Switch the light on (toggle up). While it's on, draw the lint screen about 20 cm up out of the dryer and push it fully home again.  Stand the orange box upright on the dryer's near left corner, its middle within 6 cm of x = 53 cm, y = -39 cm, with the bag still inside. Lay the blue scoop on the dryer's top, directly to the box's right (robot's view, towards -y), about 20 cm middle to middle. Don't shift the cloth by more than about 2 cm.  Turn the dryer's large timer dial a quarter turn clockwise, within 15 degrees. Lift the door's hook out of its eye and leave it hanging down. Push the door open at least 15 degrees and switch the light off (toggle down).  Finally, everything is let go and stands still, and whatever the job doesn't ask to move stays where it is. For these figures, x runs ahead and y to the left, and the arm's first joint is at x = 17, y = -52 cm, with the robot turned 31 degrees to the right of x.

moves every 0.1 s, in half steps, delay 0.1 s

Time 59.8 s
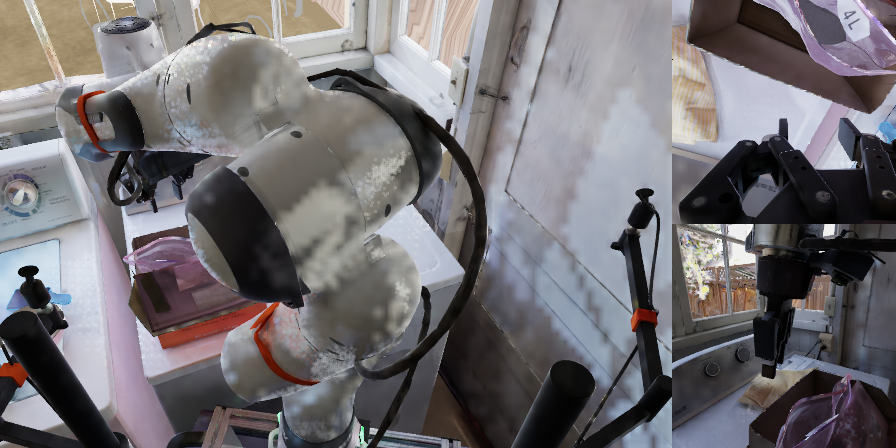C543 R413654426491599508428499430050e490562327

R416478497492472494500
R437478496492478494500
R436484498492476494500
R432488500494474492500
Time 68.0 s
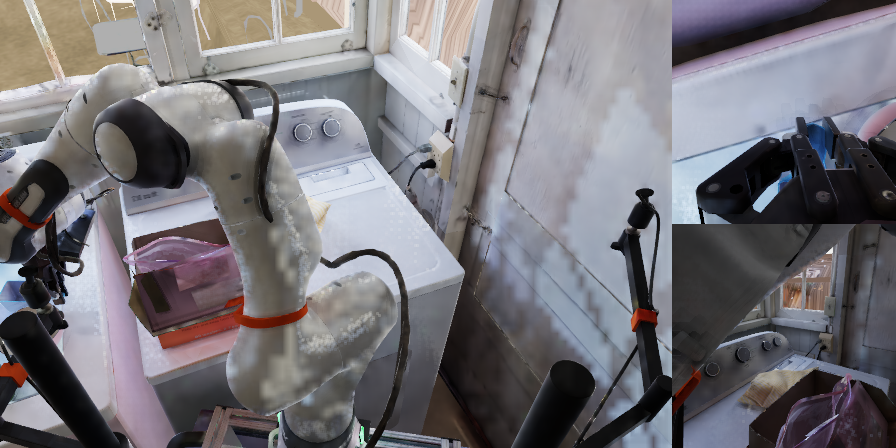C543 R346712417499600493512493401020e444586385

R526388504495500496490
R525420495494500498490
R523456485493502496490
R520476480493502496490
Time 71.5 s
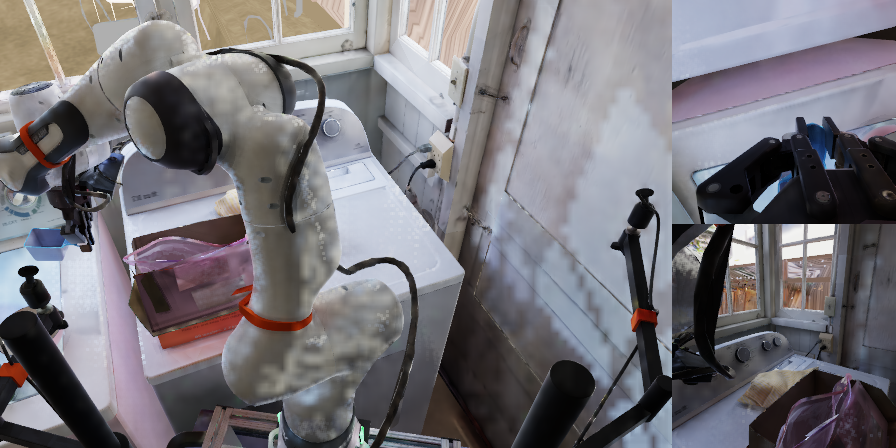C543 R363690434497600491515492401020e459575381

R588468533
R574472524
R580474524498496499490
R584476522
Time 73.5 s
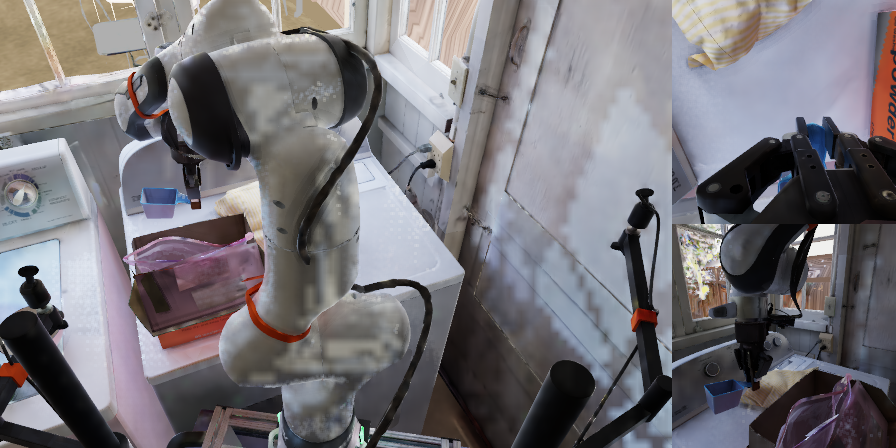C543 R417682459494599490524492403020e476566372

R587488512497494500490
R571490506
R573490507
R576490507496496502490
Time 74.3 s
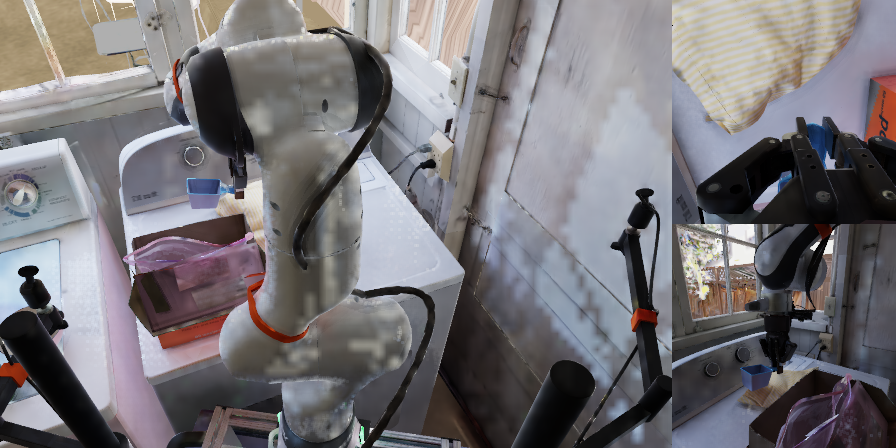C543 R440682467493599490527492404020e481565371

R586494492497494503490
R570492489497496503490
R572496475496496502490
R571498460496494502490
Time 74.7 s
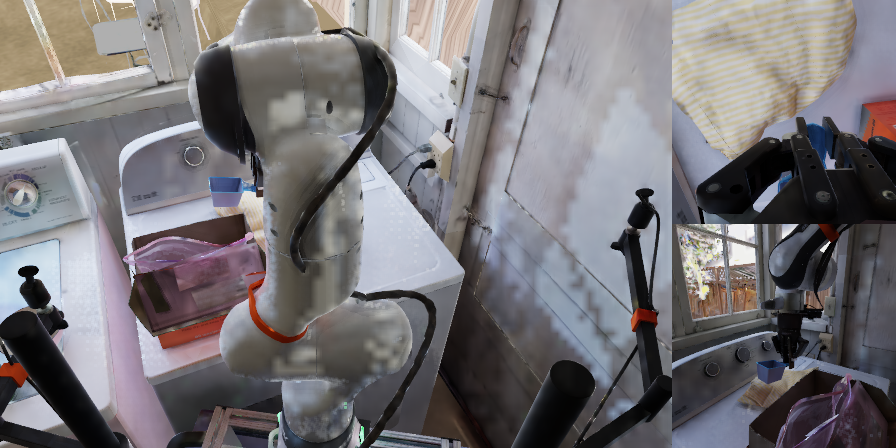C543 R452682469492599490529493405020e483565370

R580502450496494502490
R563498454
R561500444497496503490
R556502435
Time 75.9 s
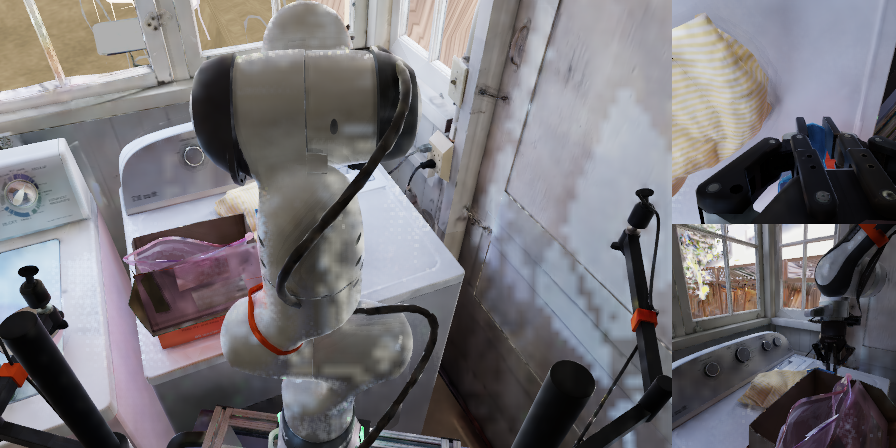C543 R479688447490598485535490407020e487561354

R536544446504496501490
R529560454
R521574466
R512564476
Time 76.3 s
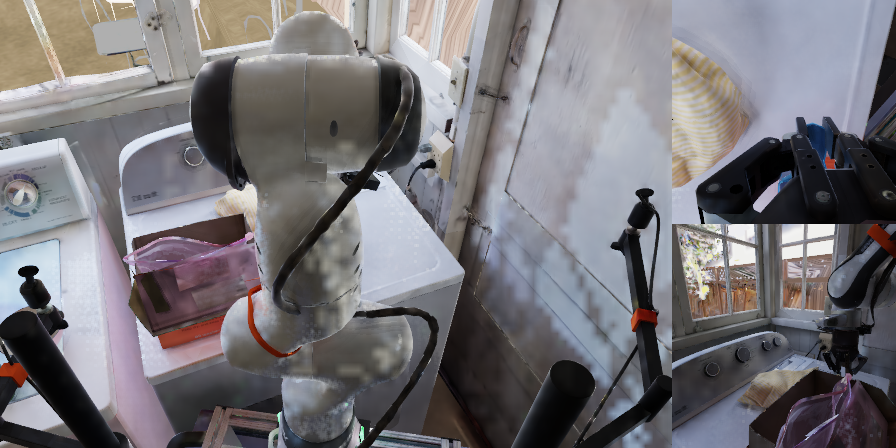C543 R484695440490598486536491407020e487561352

R506572487
R504572493
R503572497
R500556500
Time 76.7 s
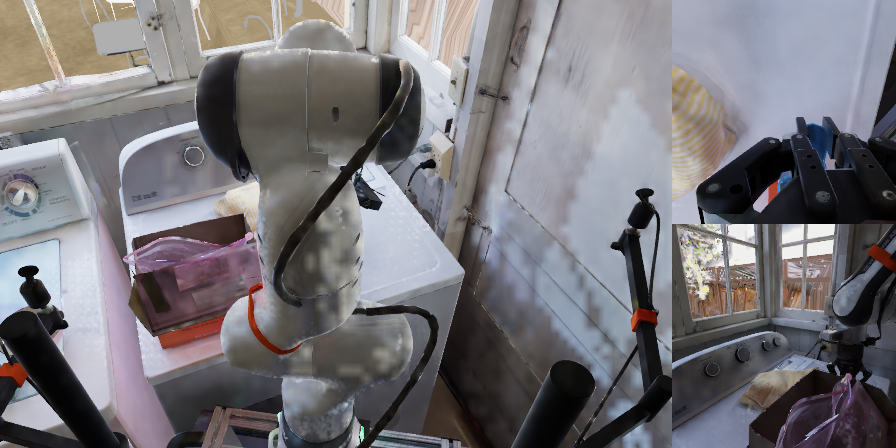C543 R485705436490599487537492407020e488561356

R500548503
R499540504
R499532504
R499530504
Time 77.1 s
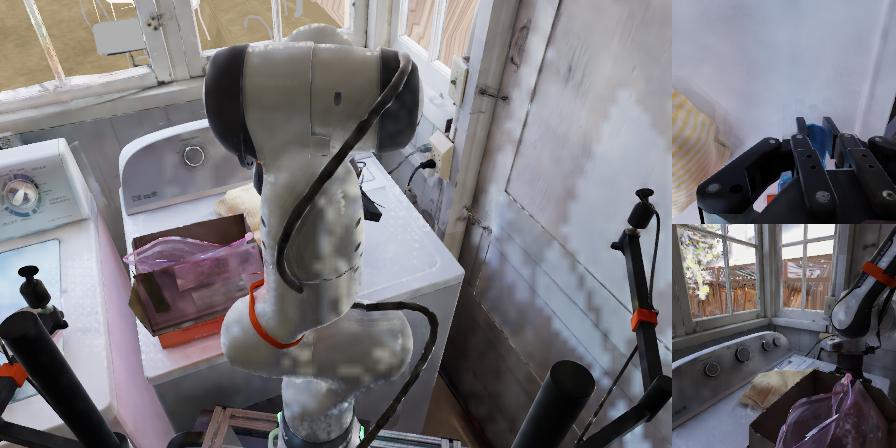C543 R485711436490599487536491407020e488562362

R499528504
R497528503
R497528503
R497528503
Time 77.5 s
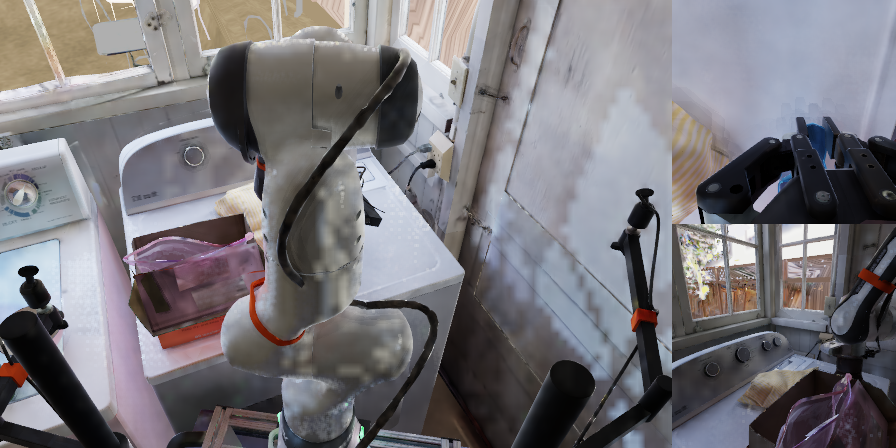C543 R485714436490599487536491407020e488563365

R497528503
R497522503
R496516505
R496512505
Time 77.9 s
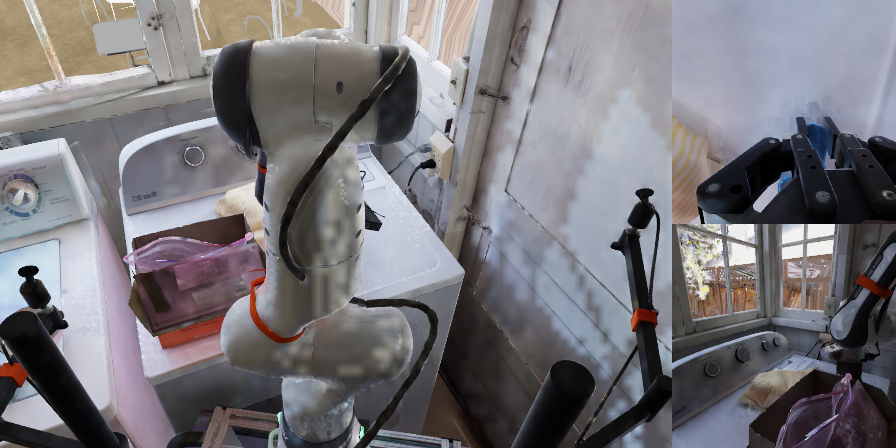C543 R485717436490599487536491407020e489564368

R496508505
R496506505
R496506505
R496506505
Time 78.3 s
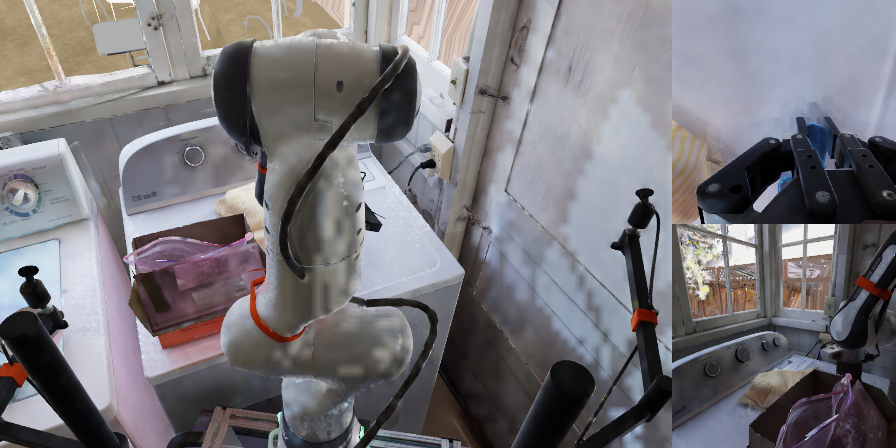C543 R485718436489599487536491407020e489564368

R497504503
R497502503
hold
hold
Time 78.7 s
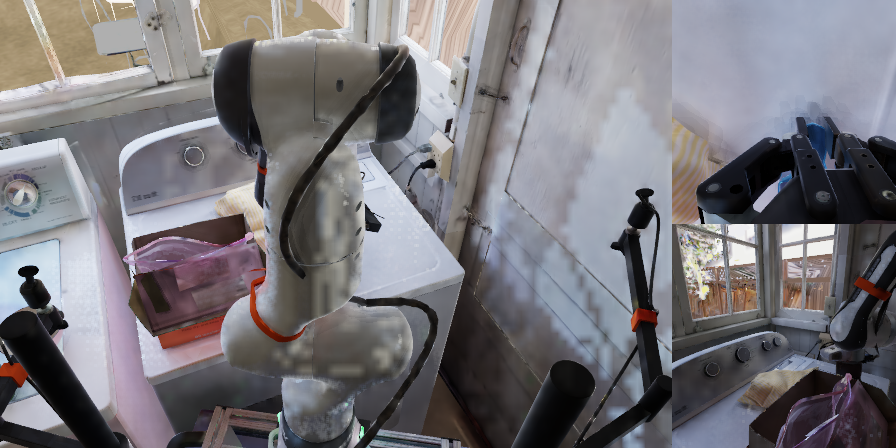C543 R485718436489599487537492407020e489564369

hold
R500500500499502502530
R500500500499502502530
R500500500500500500530
R502498501500500500522
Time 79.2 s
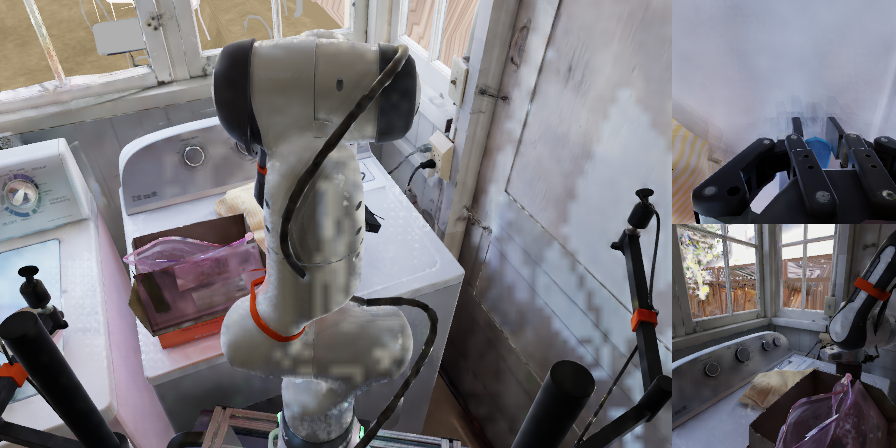C543 R485718436489599487536492407032e489564369

R505448507500500500513
R508398509
R508354512
R509324511
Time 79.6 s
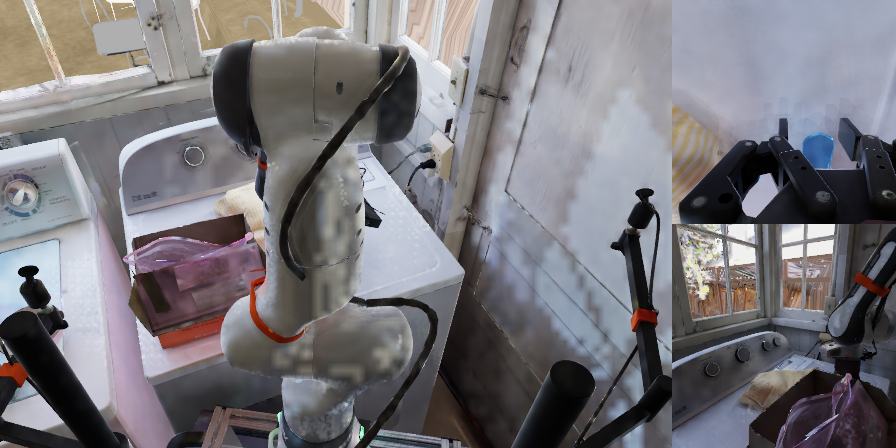C543 R485714438488598487536492407050e488563366

R497326529505506494538
R485340545511512491538
R473382553513518488536
R465420557513520488526
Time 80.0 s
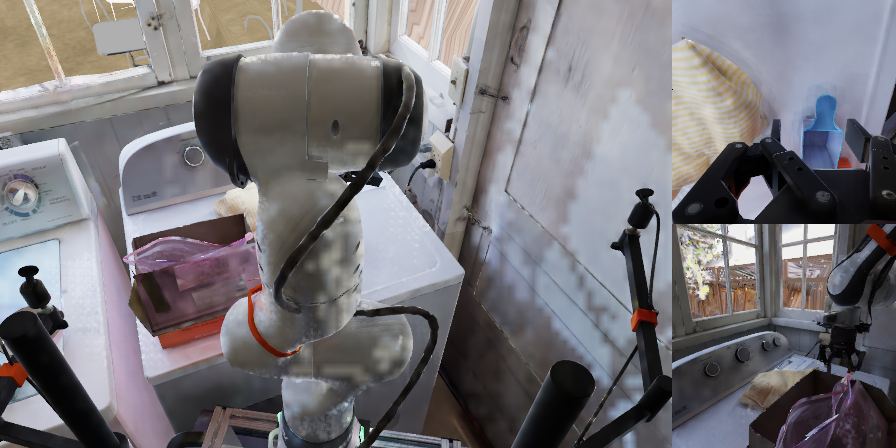C543 R483690447487599493534498406066e488561352

R460448556513520488517
R473470540508516488508
R476474550510516488500
R474476562513518488500
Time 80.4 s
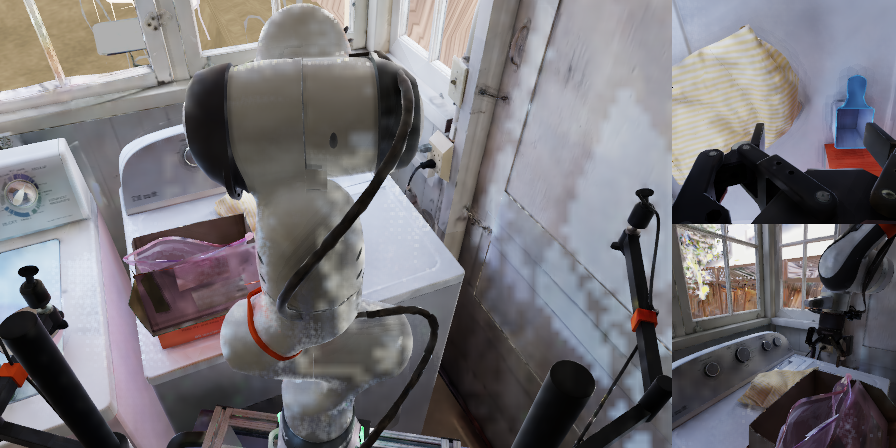C543 R476681456489599501527504404088e486561349

R468476575516520487500
R474482562512518489500
R471482565513518490500
R470480572515520489500
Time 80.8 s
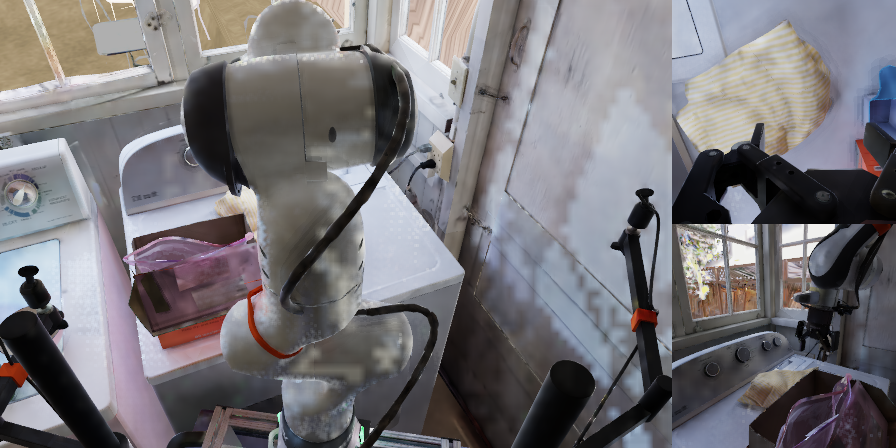C543 R470678465492599509521511403088e485561352

R465476581518520489500
R471480565513516490500
R467480566513518490500
R467480572515520492500
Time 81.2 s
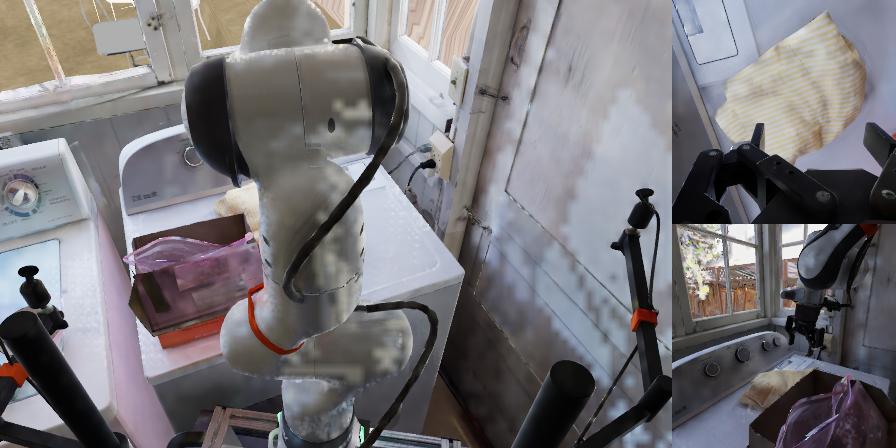C543 R465675475496598517514518403088e484561357

R461478582518520492500
R468482568515518492500
R466488571516518493500
R463492577516520493500
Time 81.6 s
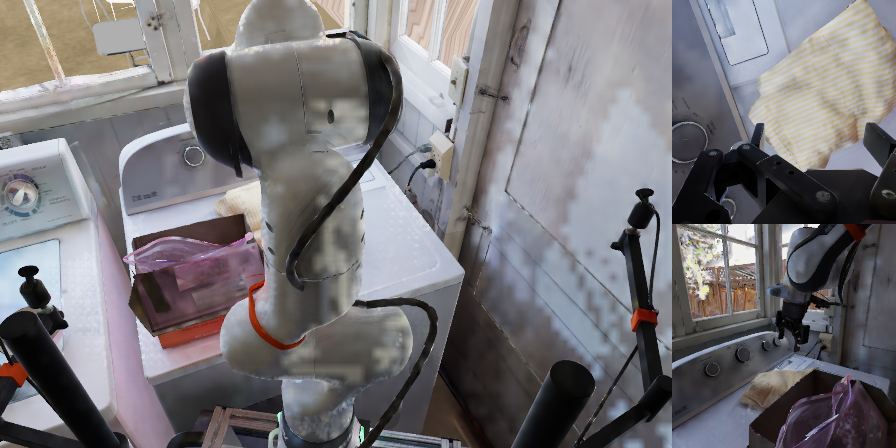C543 R459672485501597525507525403088e484563362

R457494587521522494500
R466496568515518495500
R464502569519526506500
R465506575524532515500
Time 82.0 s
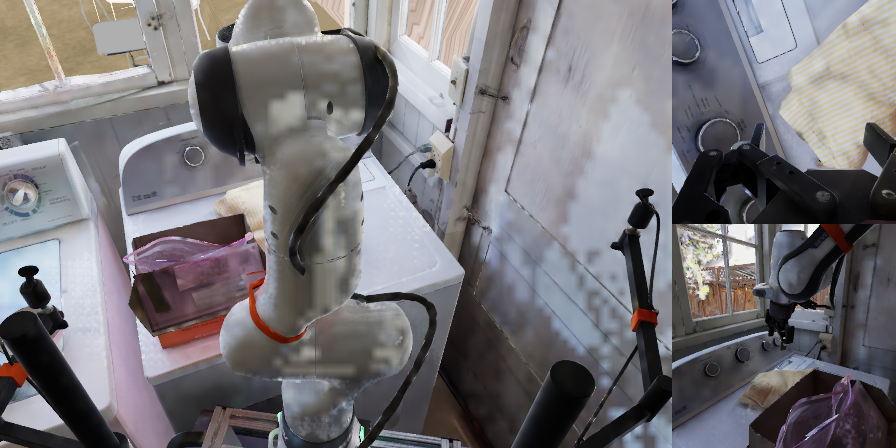C543 R453671495505595532500532405088e483565370

R461512582530538520500
R458518586531540522500
R456526586530542523500
R453530586530542526500
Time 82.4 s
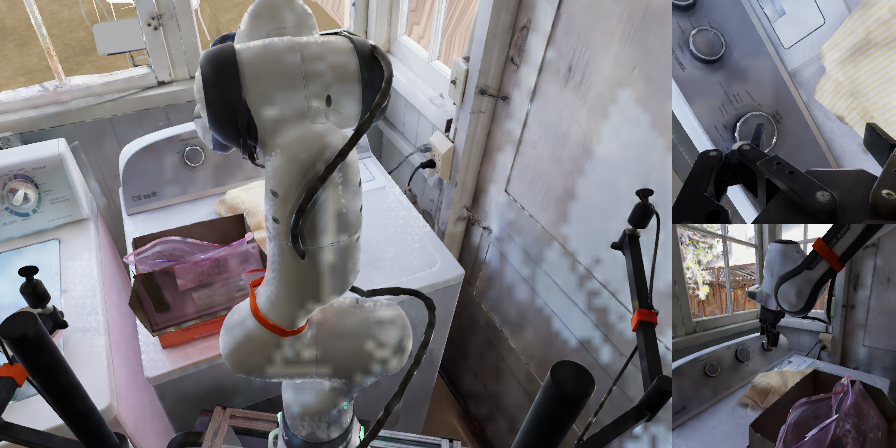C543 R447674506502589545480544412088e482568378

R468520565523530519500
R471520562521528518500
R475514560521528515500
R473510559521528515500
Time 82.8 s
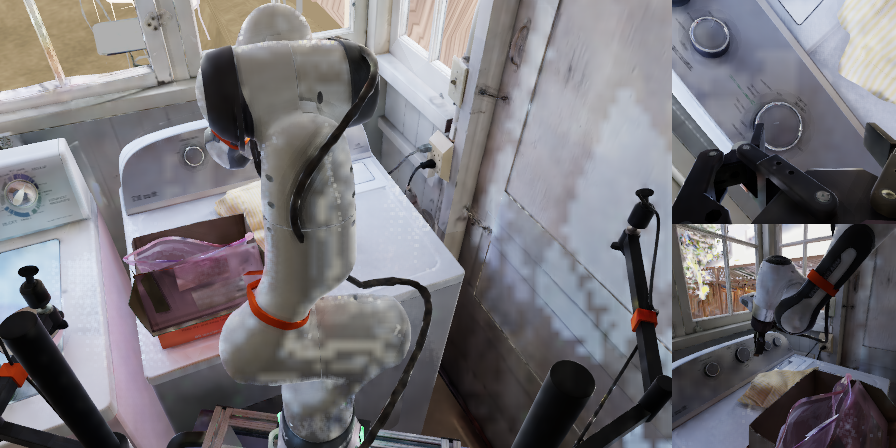C543 R441679515501584554463550422088e479573386

R481506544517520511500
R482504540515518510500
R487502536515516510500
R490500536513516509500
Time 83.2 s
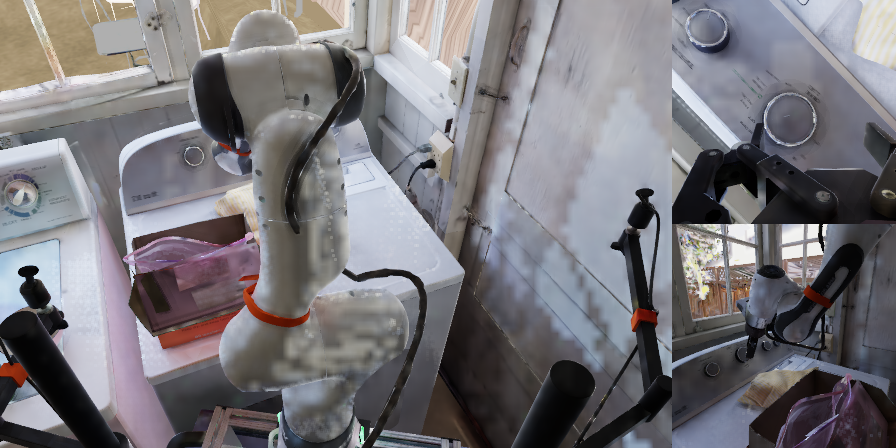C543 R437682520501580560452553430088e476576391

R491500532513514509500
R494498529512512508500
R495498527510510506500
R496498526510510506500
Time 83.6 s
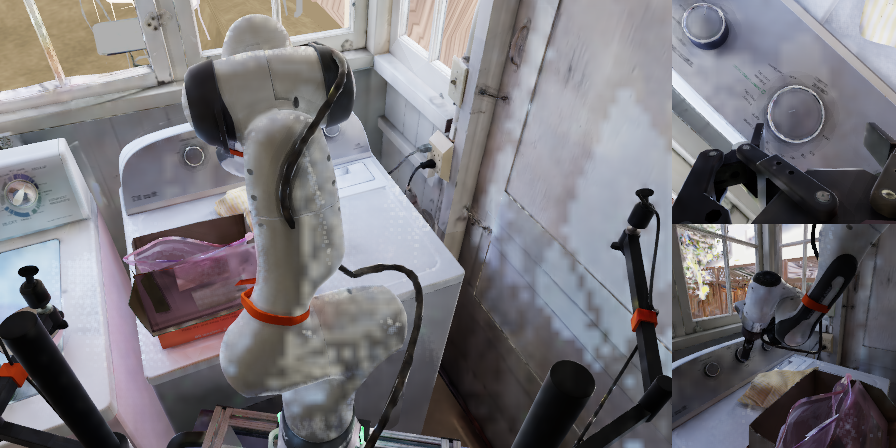C543 R435683524502577564447555435088e473579393

R495498525510510506500
R497496521509508505500
R500494516506506505500
R502492513505506504500
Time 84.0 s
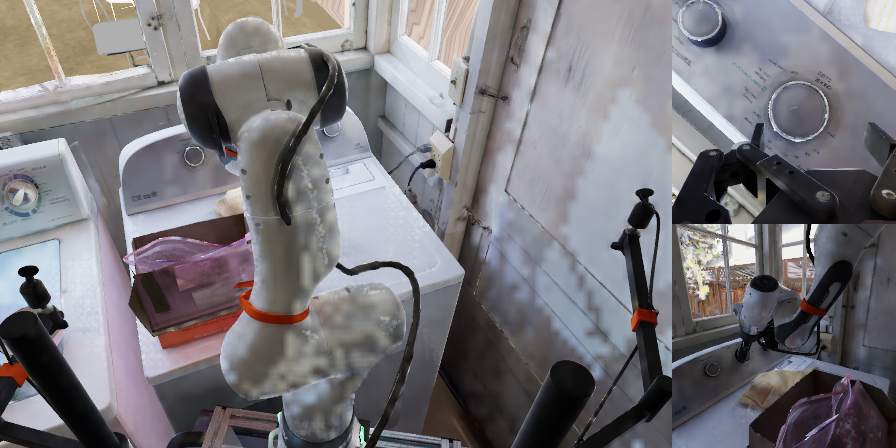C543 R434684526503575566443555439088e470580395

R507490511505504504500
R506490508504504501500
R508490506
R506492505
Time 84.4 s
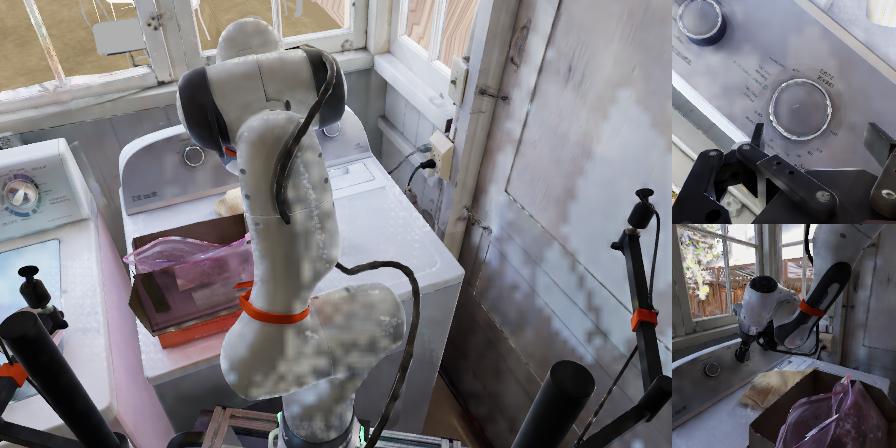C543 R434684527503575566442555440088e470581395

R503494503
R502496501
hold
hold
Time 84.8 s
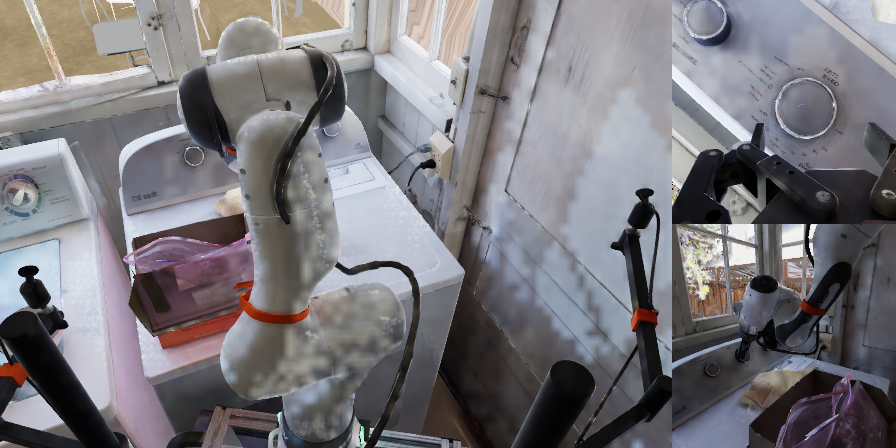C543 R434683527503574567442556441088e470581395

hold
R505516510
R510532519
R509536523
R508540528
R502536528
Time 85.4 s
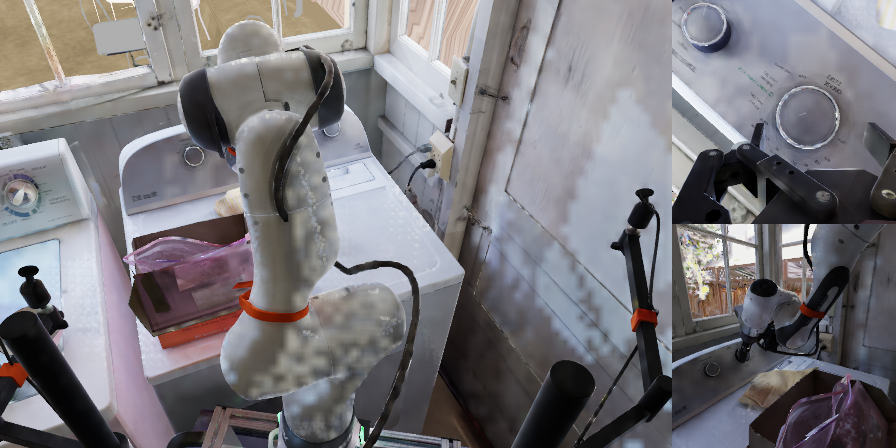C543 R436686529504574567442556441088e470582397

R501530527
R500524524
R500518518
R500516518
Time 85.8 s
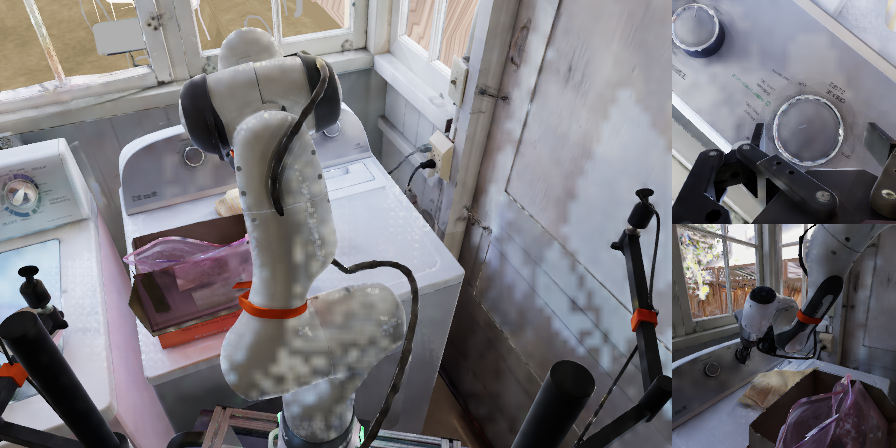C543 R436691532505574567442556441088e469586400

R500516518
R500516518
R500516518
R501512514
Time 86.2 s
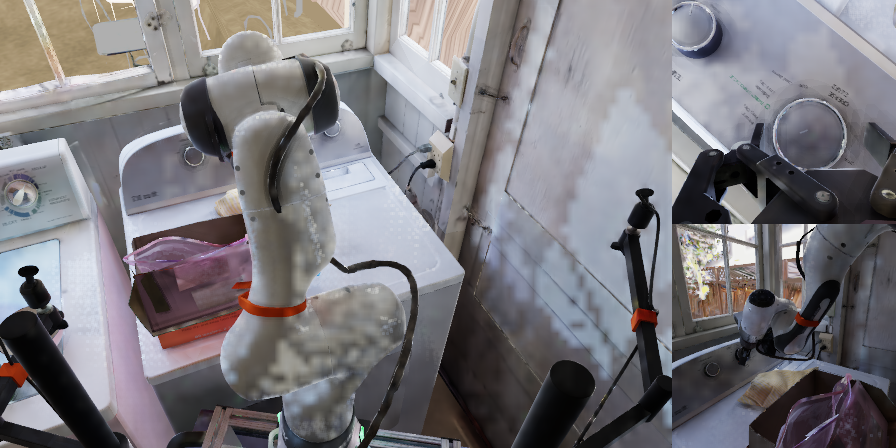C543 R436693533505574567442557441088e468588402

R501508511
R501504508
R500502506
R500502506
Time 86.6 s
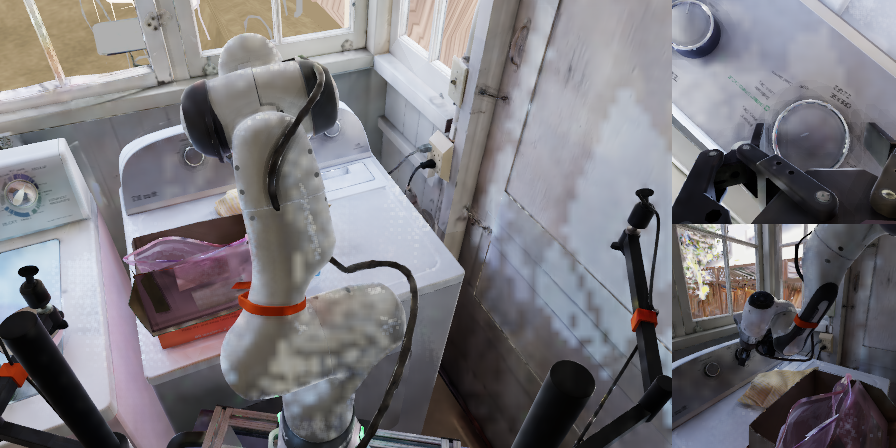C543 R436694534505574567442557441088e468589403

R500502503
hold
hold
hold
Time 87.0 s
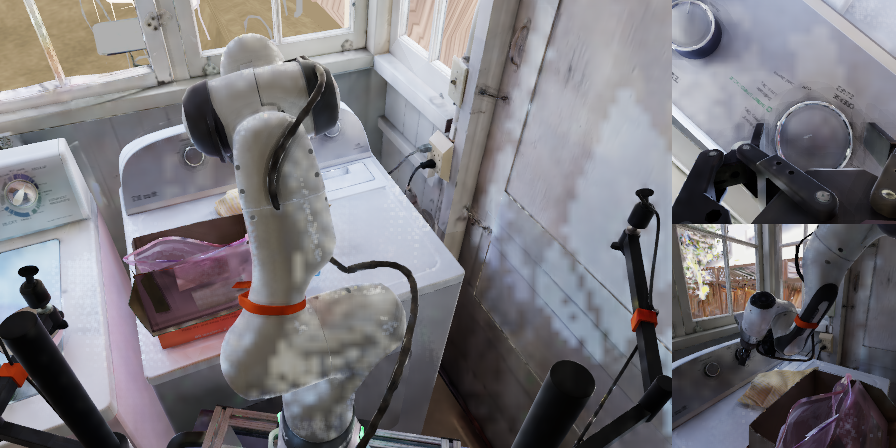C543 R437694535504574567442556441088e468589403

hold
hold
hold
hold
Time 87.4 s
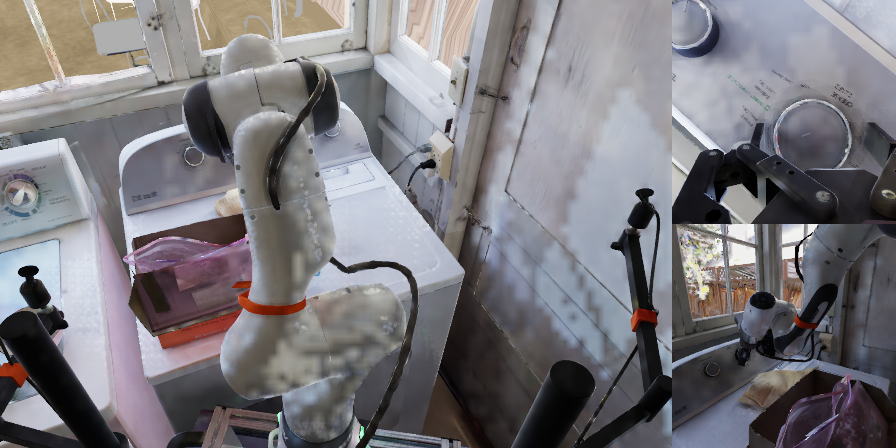C543 R436694535503574567442556441088e468589403

hold
hold
R502500501500500500460
R500500500500500500460
R500500500500500500460
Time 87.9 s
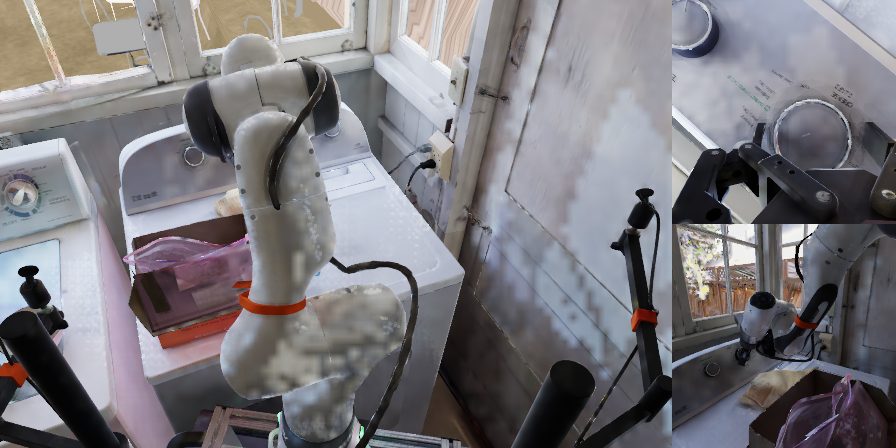C543 R436694535503574567441556441080e468589403

R500500500500500500460
R498502499500500500460
R498502496500500500460
R498502496500500500460
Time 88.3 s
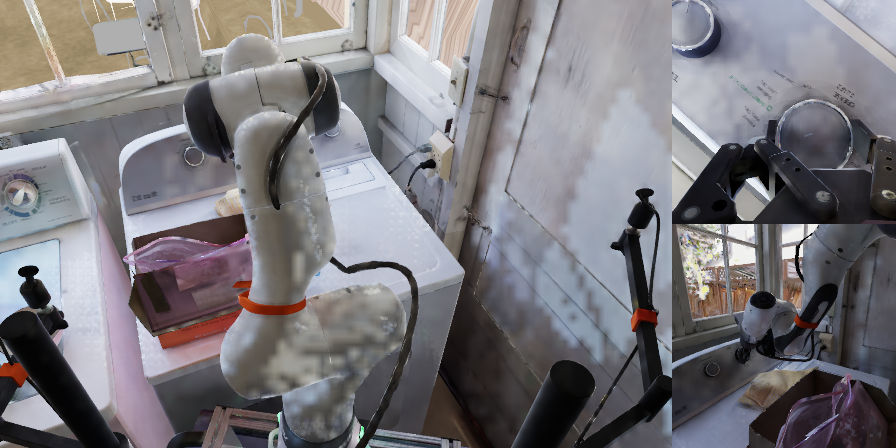C543 R437694535503574567441556441068e468589403

R498502496
R498502496
R498502496
R498502496
R497504495494508513490
R497504495488516526490
R495504493483522538490
R495504493482524543490
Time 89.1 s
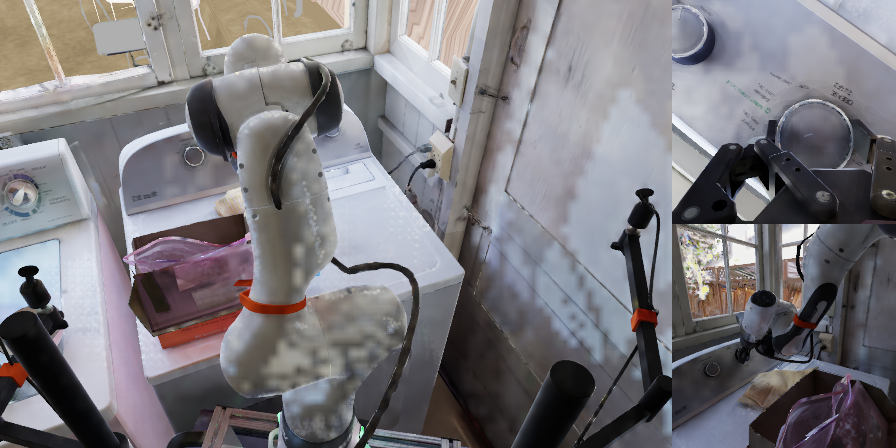C543 R436694535501576565435550443068e470589404

R495504493481524544490
R495504493481524544490
R495504493479524543490
R495504493481524541490
